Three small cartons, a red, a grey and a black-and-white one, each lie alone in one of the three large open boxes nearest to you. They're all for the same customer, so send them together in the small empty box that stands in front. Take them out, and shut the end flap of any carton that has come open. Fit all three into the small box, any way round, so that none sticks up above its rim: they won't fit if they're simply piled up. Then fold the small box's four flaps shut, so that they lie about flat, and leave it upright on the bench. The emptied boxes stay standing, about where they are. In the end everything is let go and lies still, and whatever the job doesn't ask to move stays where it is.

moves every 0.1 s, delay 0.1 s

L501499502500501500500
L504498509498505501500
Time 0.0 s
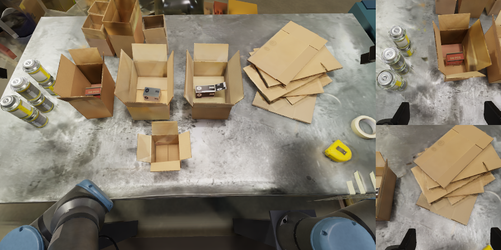C566 R607585329500586550600500500087 L384592325502589545600497501087

L510496521497511501500
L516494534495517502500
L524495546494523503500
L535499556492527504500
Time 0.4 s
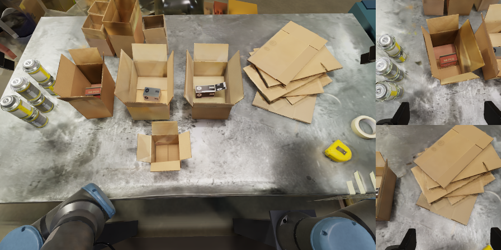C566 R607585329500586550600500500087 L389590335508592539598499482087

L548506566491531505500
L564513573491533506500
L582523576491536507500
L600533573492537508500
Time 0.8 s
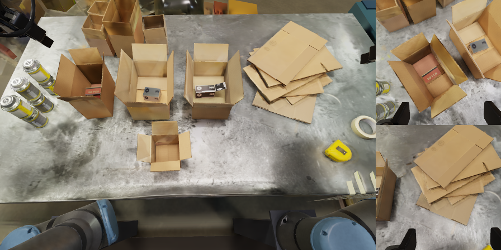C566 R607585329500586550600500500087 L407593357514596525586501449087

L617543566492538508500
L630552554493538509500
L638559540493537509500
L590540520496523506500
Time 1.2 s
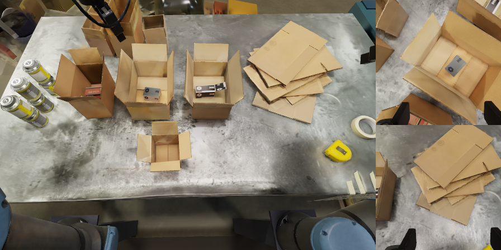C566 R607585329500586550600500500087 L451609379512599509552502415087

L588541510497521506500
L594546501497522506500
L623560495497528508500
L601553488498522506500
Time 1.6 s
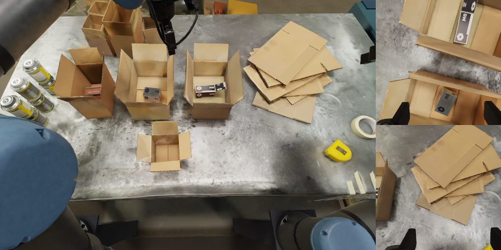C566 R607585329500586550600500500087 L488627382505600502524500403087

L577542486499517505500
L547527490499510503500
L520512495499505501500
L504503499
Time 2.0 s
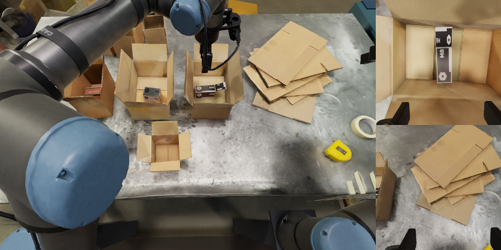C566 R607585329500586550600500500087 L513640377500600500504500400087

hold
hold
hold
L503518502
L509558503500499500500
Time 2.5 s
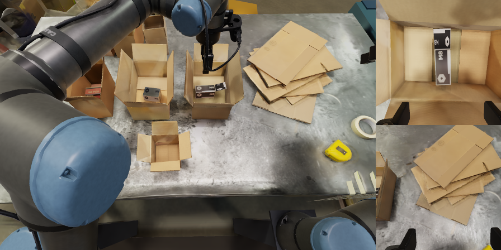C566 R607585329500586550600500500087 L514642377500600499503499400087

L513594500500498500500
L512589496
L506548496
L502514498
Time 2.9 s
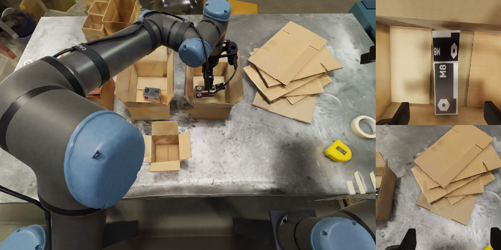C566 R607585329500586550600500500087 L517668377500600499505499400087

hold
hold
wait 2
L501506500500500500472
L501512500500500500472
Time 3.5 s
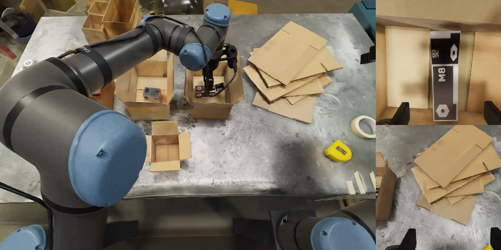C566 R607585329500586550600500500087 L517670377500600499505499400087

L501514500500500500474
L500515500500500500492
L500515500
L500512500
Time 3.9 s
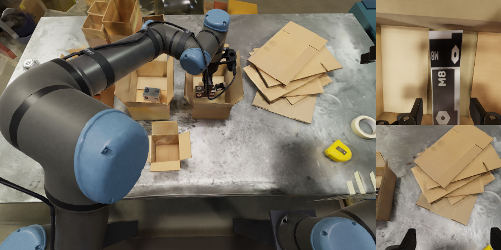C566 R607585329500586550600500500087 L518675377500600499505499400059

L500509500
L500508500
L500508500
L500506500
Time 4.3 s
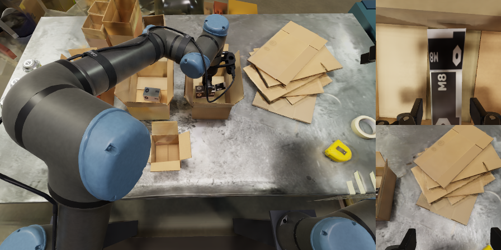C566 R607585329500586550600500500087 L517678377500600499505499400059

L500503500500500500464
L500502500500500500464
L500501500500500500466
L500501500500500500484
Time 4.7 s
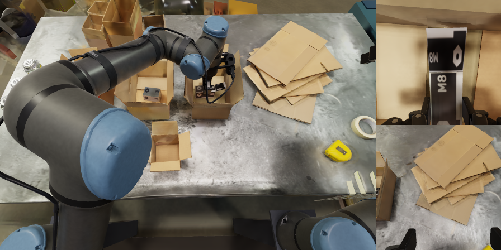C566 R607585329500586550600500500087 L517679377500600499505499400038

L500501500500500500487
L500501500500500500487
L500501500500500500487
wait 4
L500491500
L500481500
L500459501
L501443502
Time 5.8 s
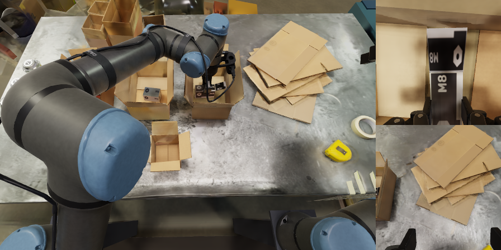C566 R607585329500586550600500500087 L517676376500600499505499400037

L501434501
L500435500
L496437493
L493439486
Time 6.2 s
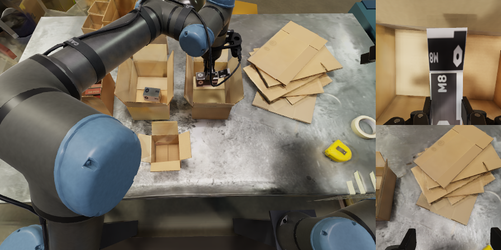C566 R607585329500586550600500500087 L517651376500600499505499400037

L486447472
L482453464
L478460455
L478462455501499500490
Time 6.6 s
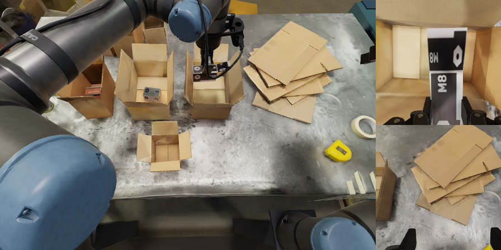C566 R607585329500586550600500500087 L512636366500600499505499400037

L486476471
L494489488
hold
hold
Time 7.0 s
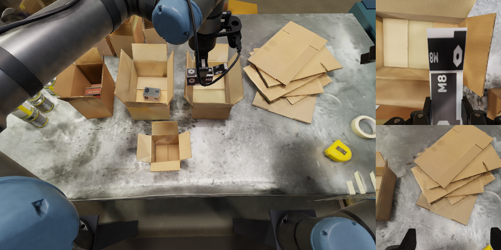C566 R607585329500586550600500500087 L507628357500600500506500400037

hold
L498499496
L493499485
L485500468
L477501452
L470505439
L466510430
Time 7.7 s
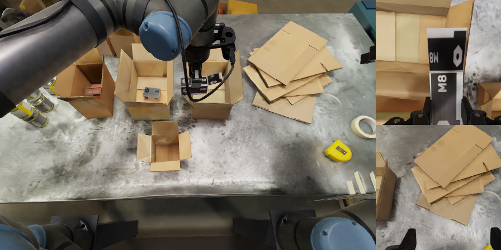C566 R607585329500586550600500500087 L501629344500600500506500400037

L463516425
L463521424
L464524429
L468524438
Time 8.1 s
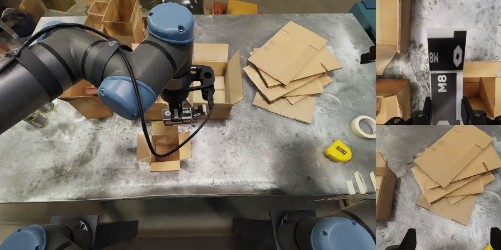C566 R607585329500586550600500500087 L487635318500600500506500400037

L475521452
L484514469
L493506486
L498501497
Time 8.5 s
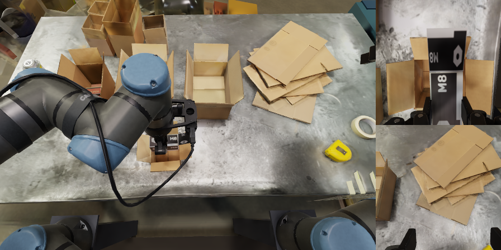C566 R607585329500586550600500500087 L479642302500600500506500400037

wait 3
R498501502
R491504506500497501500
R481508513501494502500
R469513518501490504500
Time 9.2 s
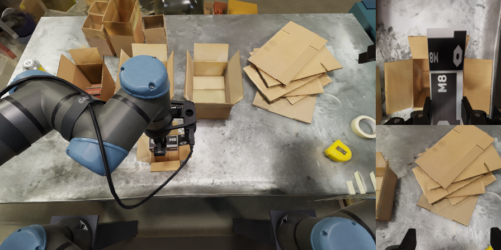C566 R604586331497586551600501503087 L479642301500600500506500400037

R459517523502488505500
R451521525502485506500
R443524526503482507500
R436527525504480508500
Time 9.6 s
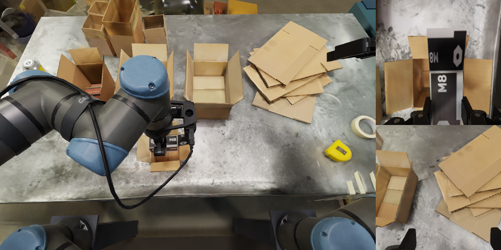C566 R588593340482584552597508521087 L479642301500600500506500400037

R430529522505478508500
R427531516506477508500
R425531510506475509500
R424532502507474510500
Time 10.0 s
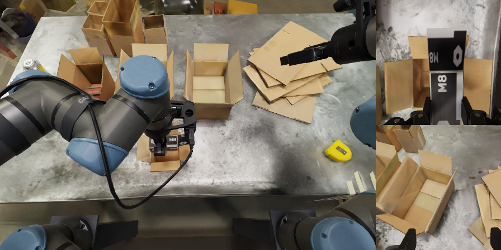C566 R565602347462578550588514545087 L479642301500600500506500400037

R425531494507473510500
R428530485508473510500
R433528477509473510500
R438527469509473510500
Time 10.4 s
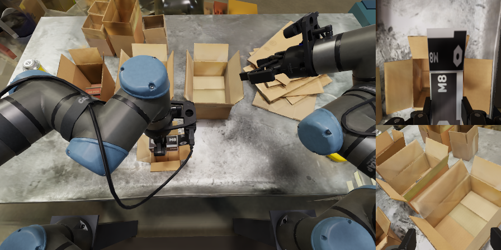C566 R538613345437567540566519573087 L479642301500600500506500400037

R444525463509473510500
R451522458509474511500
R459519454510475511500
R467516451509477510500
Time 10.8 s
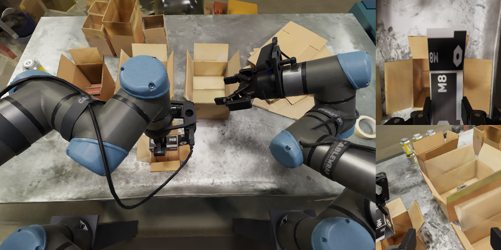C566 R517623330417551520531514594087 L479642301500600500506500400037

R474514452509479509500
R480512454508481509500
R485510457507483508500
R490507462506486507500
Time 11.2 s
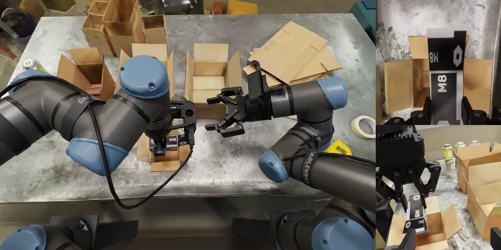C566 R509627315409541505509507599087 L479642301500600500506500400037

R494505468505489506500
R496504476504491505500
R498502485502494503500
R499501493
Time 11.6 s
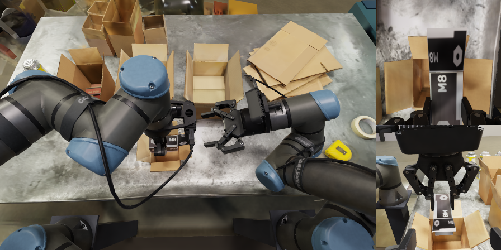C566 R506629305406535495495501600087 L479642301500600500506500400037

R500500498
hold
hold
hold
R494502499500500499460
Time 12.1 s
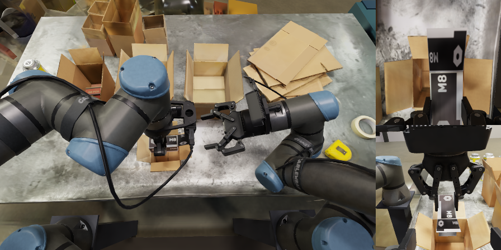C566 R506629304406534494493500600087 L479642301500600500506500400037

R488504499500500499460
R484505499500500500460
R484504499500500501460
R484504499500500500460
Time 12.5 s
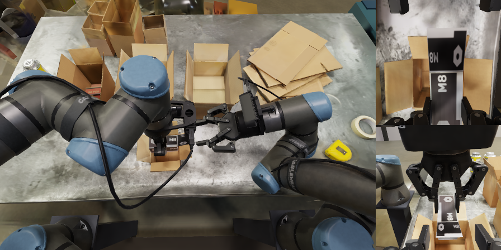C566 R502630303406534493493500600052 L479642301500600500506500400037

R483504499500500500460
R484504499500500500467
R490508499500500500481
R496512500500501500493
